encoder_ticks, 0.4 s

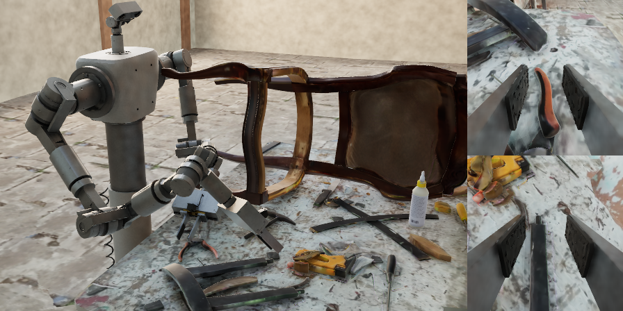R joints 144 -69 -88 -72 33 89 -50, 711 -420 163, 63 23 -74, 61 -74 29, 38. L joints -108 -114 153 -71 -37 45 36, 377 -285 59, -1 -88 -47, -100 3 -2, 32. Camera 1027 -1615 874, -32 88 -34, 94 34 0
3685,1264,1052,1233,2425,3061,1479,38,814,749,3791,1239,1628,2563,2459,32

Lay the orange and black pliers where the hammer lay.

3685,1264,1052,1233,2425,3061,1479,38,806,759,3796,1184,1648,2604,2416,32
